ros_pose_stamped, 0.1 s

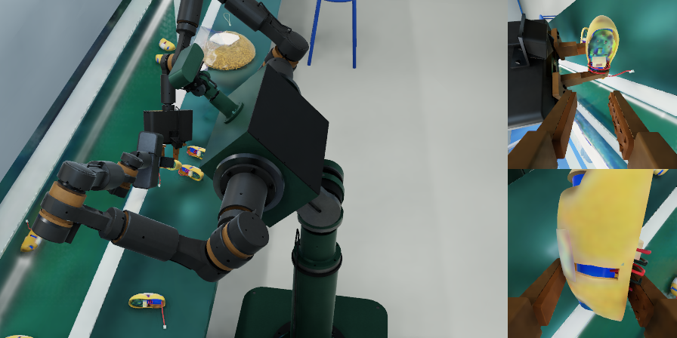R 438 -76 160, -7 49 -87, 66 68 33, 36. L 449 -10 216, 6 -80 -60, 4 60 -80, 22. Base. Camera -44 1417 1331, 13 -78 -61, -99 -16 0
right_pose: {position: {x: 0.4382, y: -0.0763, z: 0.1597}, orientation: {x: -0.331, y: -0.908, z: -0.226, w: 0.122}}
right_gripper: {position: 0.0359}
left_pose: {position: {x: 0.4492, y: -0.0102, z: 0.2156}, orientation: {x: 0.007, y: 0.894, z: -0.446, w: 0.035}}
left_gripper: {position: 0.0223}
base: {forward: 0.0000, left: 0.0000, turn_left: 0.000}

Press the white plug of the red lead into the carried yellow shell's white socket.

right_pose: {position: {x: 0.4384, y: -0.0762, z: 0.1599}, orientation: {x: -0.331, y: -0.908, z: -0.226, w: 0.122}}
right_gripper: {position: 0.0289}
left_gripper: {position: 0.0222}
